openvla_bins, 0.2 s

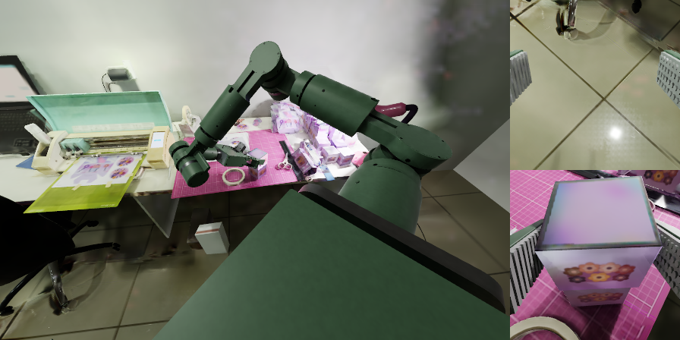R 6 -51 734, 59 0 81, 70 50 -51, 64. L -693 589 543, -55 18 81, 65 -52 56, 85. Base. Head -49 46. Camera 581, -1 -71 -70

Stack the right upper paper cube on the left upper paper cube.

128 129 129 128 128 128 197 128 128 128 128 128 128 255 128 128 128 128 128
